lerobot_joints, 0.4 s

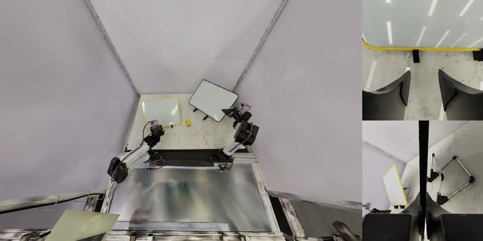R joints -33 99 41 55 -64 51, 394 -359 174, 85 53 0, 31 -50 -81, 3. L joints -33 44 17 -14 -37 -30, 233 255 72, 82 17 -54, 23 -97 4, 47. Camera -165 16 949, 50 2 -86, 1 -100 -2
{"right_j1.pos": -32.9, "right_j2.pos": 99.3, "right_j3.pos": 40.9, "right_j4.pos": 55.3, "right_j5.pos": -64.2, "right_j6.pos": 50.8, "right_grip.pos": 4, "left_j1.pos": -33.2, "left_j2.pos": 44.4, "left_j3.pos": 17.2, "left_j4.pos": -14.0, "left_j5.pos": -36.7, "left_j6.pos": -30.1, "left_grip.pos": 55}

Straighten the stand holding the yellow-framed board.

{"right_j1.pos": -32.9, "right_j2.pos": 99.4, "right_j3.pos": 41.2, "right_j4.pos": 55.5, "right_j5.pos": -65.1, "right_j6.pos": 50.9, "right_grip.pos": 0, "left_j1.pos": -33.8, "left_j2.pos": 43.7, "left_j3.pos": 15.3, "left_j4.pos": -14.9, "left_j5.pos": -37.6, "left_j6.pos": -29.3, "left_grip.pos": 54}
